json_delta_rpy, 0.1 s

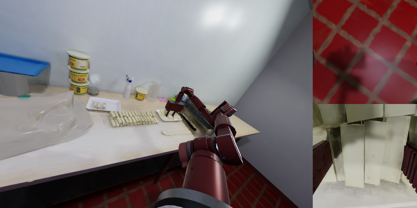R 308 -976 38, 4 -4 -100, -72 -69 0, 58. L 460 419 -392, 49 2 -87, 2 -100 -1, 92. Base. Head -64 40. Camera 199 -44 555, 26 -86 -44, -84 -42 33

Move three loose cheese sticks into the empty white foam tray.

{"right": {"position": {"x": -0.8, "y": -1.1, "z": -0.3}, "grip": 0.55}, "left": {"grip": 0.99}}
